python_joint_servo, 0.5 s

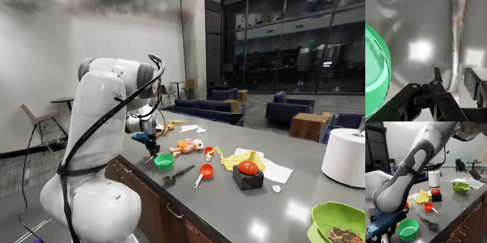R joints 21 24 24 -118 -15 141 50, 418 423 25, 1 1 -100, -9 100 1, 34. Camera -14 -341 543, 65 69 -33, 71 -70 -8
arm.servo_j([0.374, 0.416, 0.423, -2.062, -0.262, 2.456, 0.876])
arm.gripper.move(0.034)

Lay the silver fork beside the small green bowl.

arm.servo_j([0.338, 0.233, 0.472, -2.012, -0.123, 2.235, 0.788])
arm.gripper.move(0.088)
